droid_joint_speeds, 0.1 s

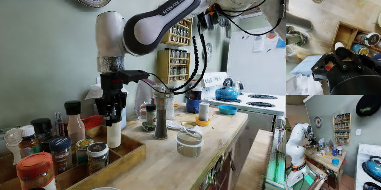R joints 15 33 31 -99 -21 126 37, 491 445 117, 0 -1 -100, -31 95 0, 51. Camera 79 723 301, 68 -70 -19, -72 -70 0

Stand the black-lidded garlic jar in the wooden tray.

[0.01, 0.01, -0.01, 0.00, 0.00, 0.01, 0.00, 0.88]
